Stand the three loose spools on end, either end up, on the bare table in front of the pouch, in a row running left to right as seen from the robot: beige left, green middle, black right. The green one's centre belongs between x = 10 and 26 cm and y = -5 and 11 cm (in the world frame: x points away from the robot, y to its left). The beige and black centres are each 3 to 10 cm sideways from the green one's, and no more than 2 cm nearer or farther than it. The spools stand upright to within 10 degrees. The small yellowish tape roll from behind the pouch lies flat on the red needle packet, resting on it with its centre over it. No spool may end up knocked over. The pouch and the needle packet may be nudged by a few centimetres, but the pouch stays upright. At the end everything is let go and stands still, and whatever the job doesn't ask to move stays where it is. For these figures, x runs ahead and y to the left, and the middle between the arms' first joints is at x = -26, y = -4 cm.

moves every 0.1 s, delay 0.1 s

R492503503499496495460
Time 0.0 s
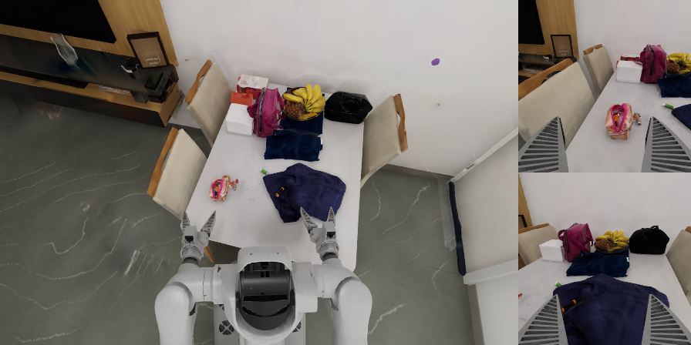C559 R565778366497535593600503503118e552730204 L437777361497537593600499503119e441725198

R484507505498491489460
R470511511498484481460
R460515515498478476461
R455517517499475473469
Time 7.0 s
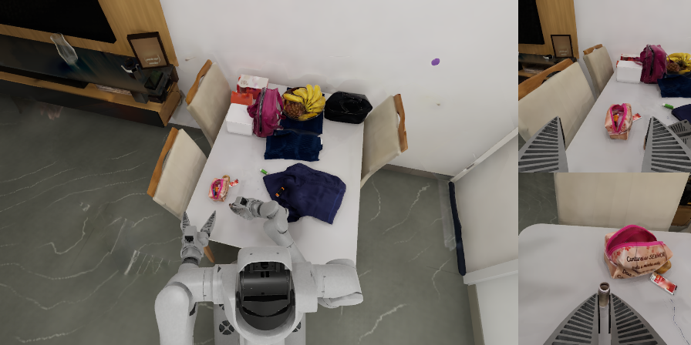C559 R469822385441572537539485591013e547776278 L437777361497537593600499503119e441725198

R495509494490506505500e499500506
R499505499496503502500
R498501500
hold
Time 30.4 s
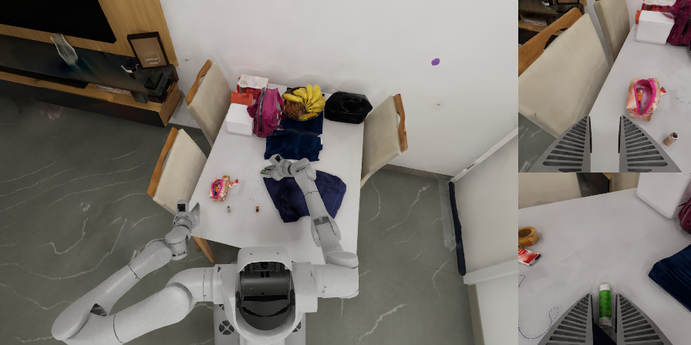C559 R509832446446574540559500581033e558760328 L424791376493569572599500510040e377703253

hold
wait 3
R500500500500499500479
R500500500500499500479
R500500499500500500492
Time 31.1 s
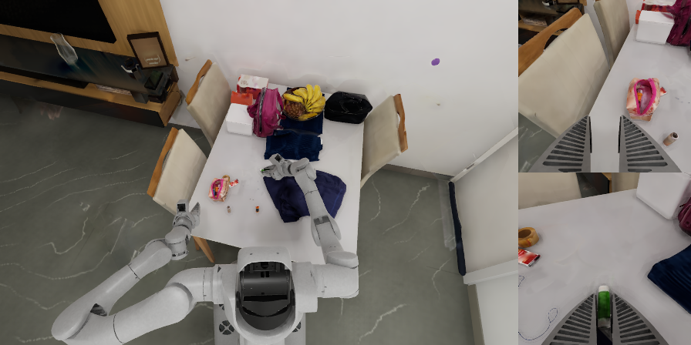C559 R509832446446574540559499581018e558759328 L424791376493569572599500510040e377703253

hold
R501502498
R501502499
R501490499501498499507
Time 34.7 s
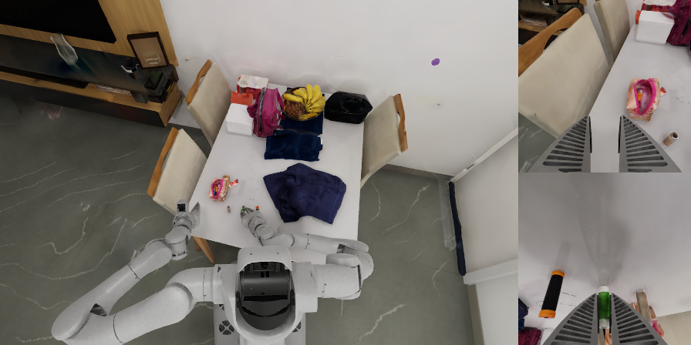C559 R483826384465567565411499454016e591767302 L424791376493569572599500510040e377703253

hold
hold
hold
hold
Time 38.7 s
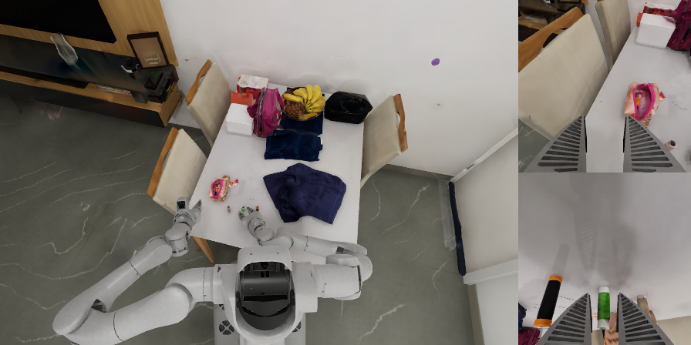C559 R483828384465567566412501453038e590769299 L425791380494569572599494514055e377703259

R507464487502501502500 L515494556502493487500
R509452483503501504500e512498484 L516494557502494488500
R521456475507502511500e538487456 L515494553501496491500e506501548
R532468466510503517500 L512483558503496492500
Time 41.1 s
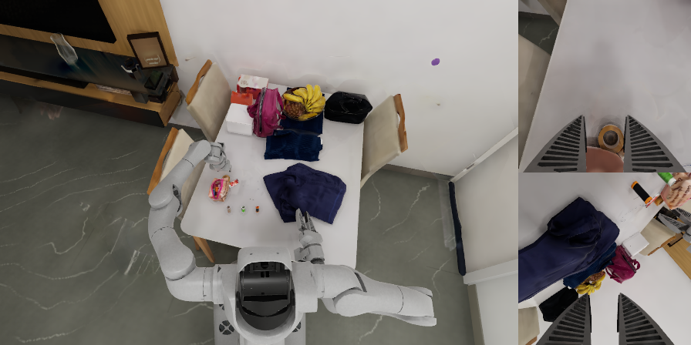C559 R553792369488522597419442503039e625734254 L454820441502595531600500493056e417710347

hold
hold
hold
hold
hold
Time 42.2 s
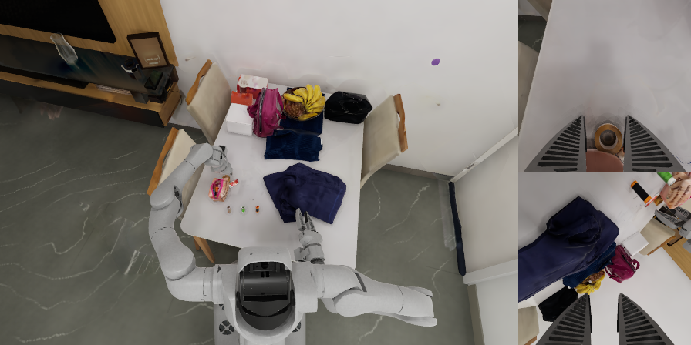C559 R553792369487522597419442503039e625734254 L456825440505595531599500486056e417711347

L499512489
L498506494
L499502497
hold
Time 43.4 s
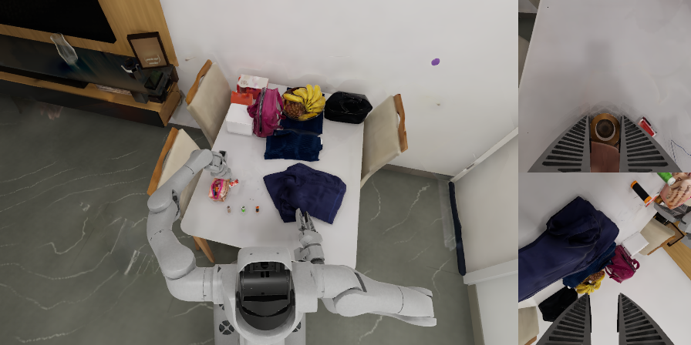C559 R553792369487522597419442503039e625734254 L456830436505595530599500484042e415714345

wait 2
L507493502500503500500
L513486504501506500500
L519488497501511500500
L523494489500514500500
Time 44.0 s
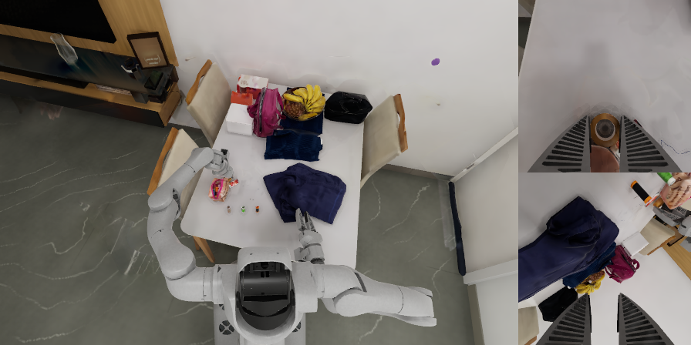C559 R553792369487522597419442503039e625734254 L460827437508595531598499479042e416713346

L520501486500513501500
L516504487500512501500
L508507491500507501500
L500508496
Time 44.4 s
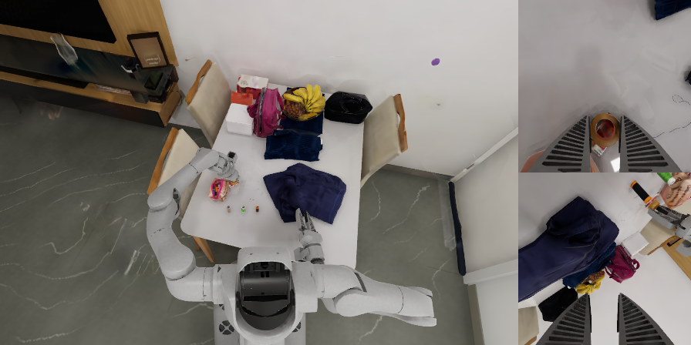C559 R553792369487522597419442503039e625734254 L469827432513595529593499463042e416712346

L498507498
L498504499e502496502
L498501500e502495502
L498499501
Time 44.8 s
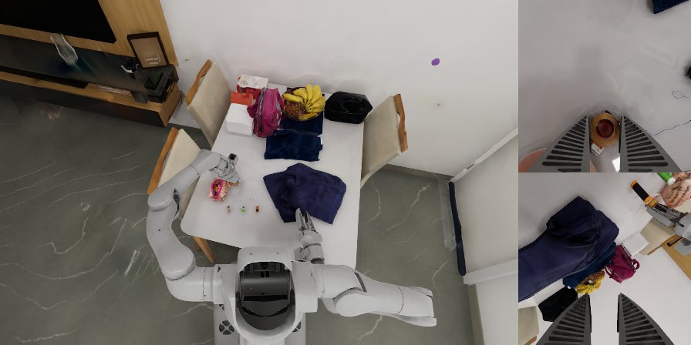C559 R553792369487522597419442503039e625734254 L469829432512595529593500462042e416712346

hold
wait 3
L499500500500501500516
L499500501500501500516
L499500501500500501509
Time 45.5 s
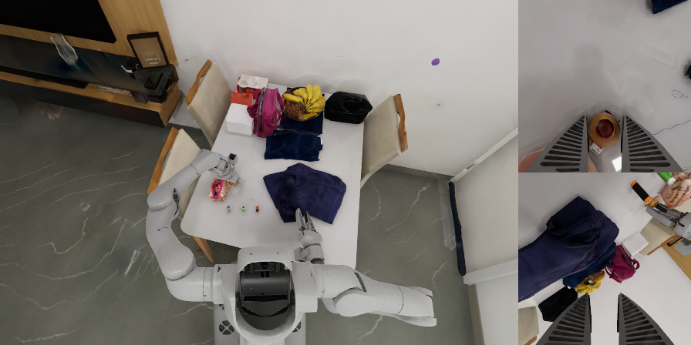C559 R553792369487522597419442503039e625734254 L469829432513595529592499462052e416711346

hold
hold
hold
L499488499
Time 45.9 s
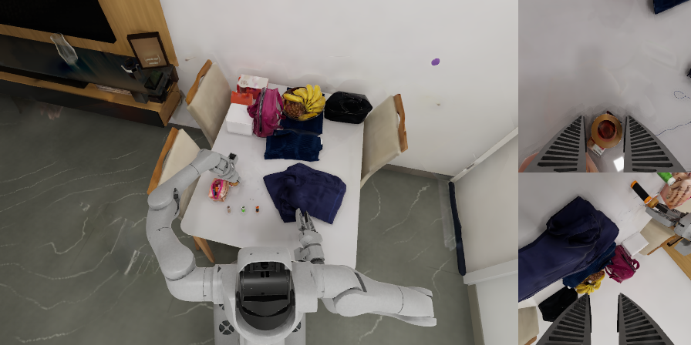C559 R553792369487522597419442503039e625734254 L469829432512595529592500462056e416711346

L499476500
L498455501
L499441499
L498442499
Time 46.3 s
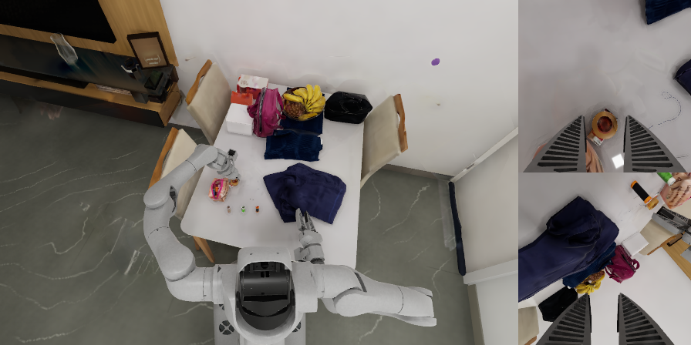C559 R553792369487522597419442503039e625734254 L469817430512595528592499462056e414706346

L497450499
L497464500e496473499
L498474501e499474500
L500482506
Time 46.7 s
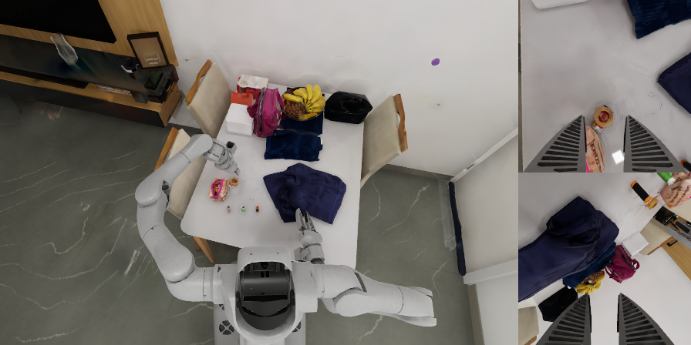C559 R553792369487522597419442503039e625734254 L468801428512595527592500461056e411698345

L500491506
L499499502
hold
hold
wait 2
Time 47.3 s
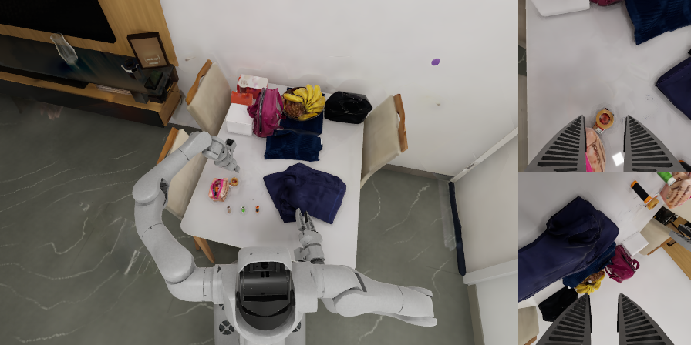C559 R553792369487522597419442503039e625734254 L468797429512595528592500461056e410694345

hold
hold
hold
hold
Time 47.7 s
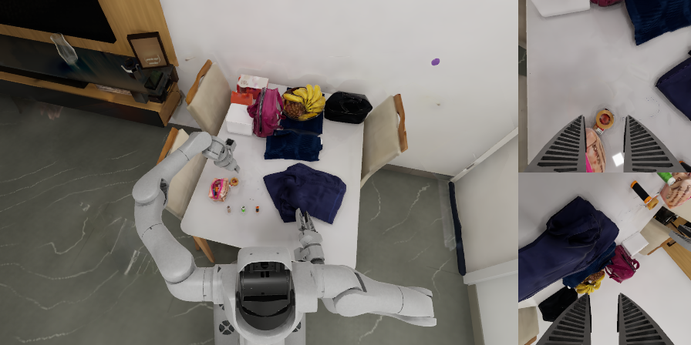C559 R553792369487522597419442503039e625734254 L468797429512595529592500462056e410694345

hold
hold
hold
hold
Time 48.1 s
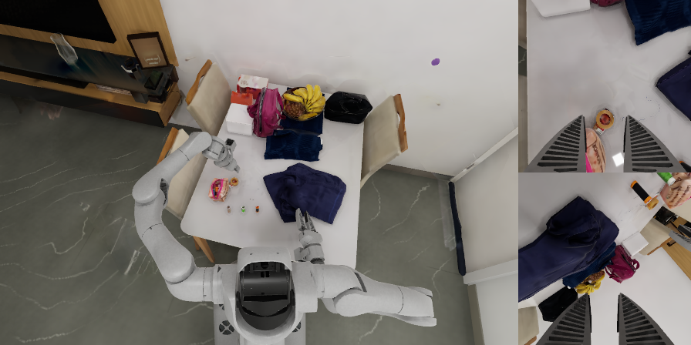C559 R553792369487522597419442503039e625734254 L468797429512595529592500462056e410694345

hold
hold
hold
hold
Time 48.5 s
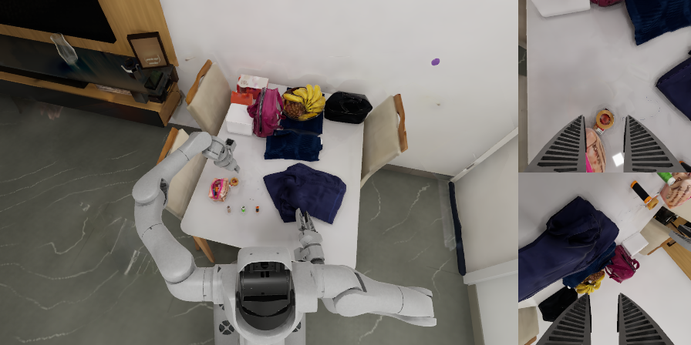C559 R553792369487522597419442503039e625734254 L468797429512595529592500462056e410694345

done
